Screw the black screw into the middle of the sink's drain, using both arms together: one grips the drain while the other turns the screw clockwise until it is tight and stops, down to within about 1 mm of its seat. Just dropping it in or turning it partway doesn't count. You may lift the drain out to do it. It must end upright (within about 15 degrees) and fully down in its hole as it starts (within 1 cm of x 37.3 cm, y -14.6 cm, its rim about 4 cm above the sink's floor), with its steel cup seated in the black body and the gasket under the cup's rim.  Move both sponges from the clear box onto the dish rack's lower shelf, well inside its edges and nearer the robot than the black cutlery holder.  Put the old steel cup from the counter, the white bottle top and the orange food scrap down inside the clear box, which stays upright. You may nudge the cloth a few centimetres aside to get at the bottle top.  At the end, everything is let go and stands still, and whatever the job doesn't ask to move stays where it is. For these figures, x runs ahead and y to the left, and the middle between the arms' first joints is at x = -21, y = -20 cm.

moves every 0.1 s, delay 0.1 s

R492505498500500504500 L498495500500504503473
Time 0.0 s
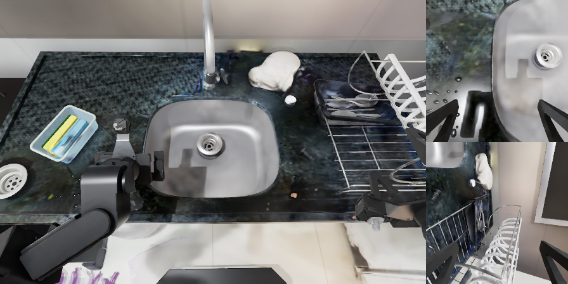C562 R574577288499533594503406533099e647584223 L458626306501582558600498500093e397601239

R483512496499499507500 L496488502501507505473
R462525490499496516500 L488476504502514512485
R447534486499495523500e470556522 L483469505502521517500e474447498
R435545480495492527500e458572517 L478464506504523519500e472439494
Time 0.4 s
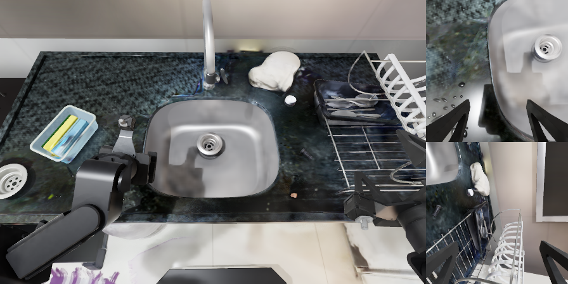C562 R564581287492528596523407529099e640596226 L456621306503583555597510479071e393594238

R434546477495491528500 L475463507505525522500
R439550474494490531500 L479475505504526520500
R444555470491489531500 L478484506505525519500
R456558466488490529500 L472491507504523519500
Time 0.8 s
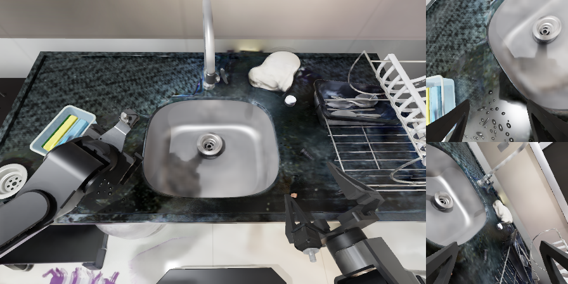C562 R540596278468521593556426536099e624623220 L450611307504580560572540443071e385576233

R461559464486489529500 L472491508504523518500e488470482
R466560463486489528500 L473491508504524518500e491473485
R468562463486489526500 L471490509505524519500
R468561464486489525500 L472492509505523518500
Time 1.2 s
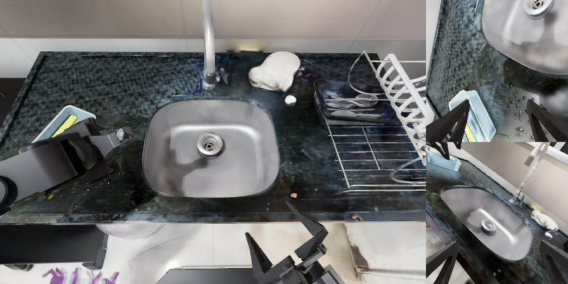C562 R524617262442510581574466558099e618636194 L442608309509578562524559423071e381566227

R469560465486489524500 L473492509505523518500
R474551470488491520500 L474490508504524518500
R479545475490493515500 L474489508504524518500
R485531483493495510500 L475491508506524517500
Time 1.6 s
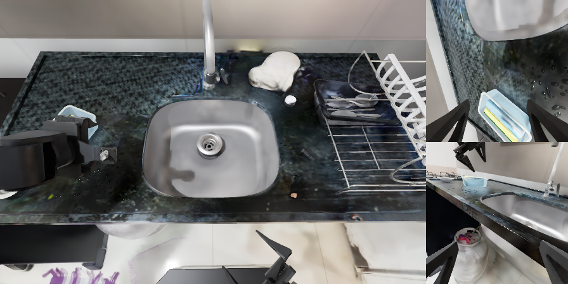C562 R515632253431499572572494569099e616637183 L433607311513577563475564427071e379561224

R489524488494497506500 L477493506506524517500
R494513492496498503500 L479497503506524517500
R495509494497499501500 L482498503507525517500
R497505495 L482506498506526518500
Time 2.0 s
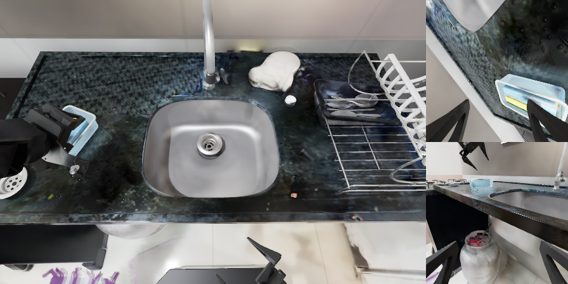C562 R514635252430498571571498570099e615637181 L424606315515574565440559446071e378559221

R497505495 L480507499507526519500
R497505495 L477508499506525519500
R497505495 L475507500506524519500
R498504496 L472506503507523519500
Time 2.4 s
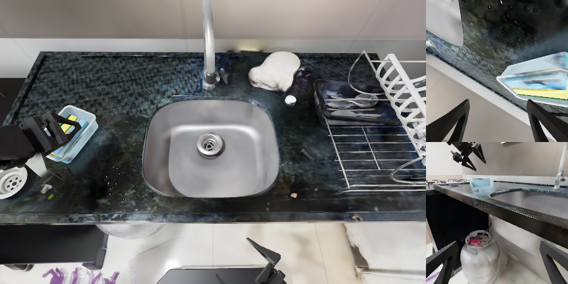C562 R513636251430499571571499570099e615637181 L419608315523572566410541486071e377556216

R499502498 L468507504507522518500
L468507505506521518500
L466506505506520518500
L472504505505516515500
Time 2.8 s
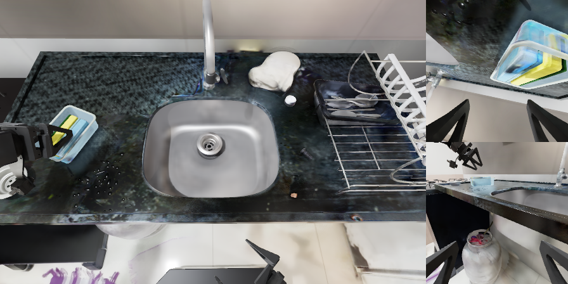C562 R513636250430499571571499570099e615637180 L410611317529571564405513529071e376556214

L474502506505511512500
L483500505504508508500
L488500504502504505500
L493499503501502503500
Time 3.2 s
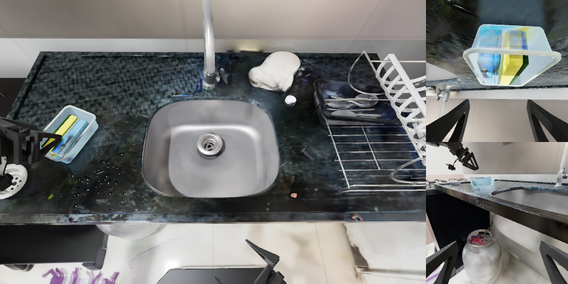C562 R513636250430499571571499570099e615637180 L404612317528572563408502539071e376556214

L497498502
L498497501
L499497501
L500497502
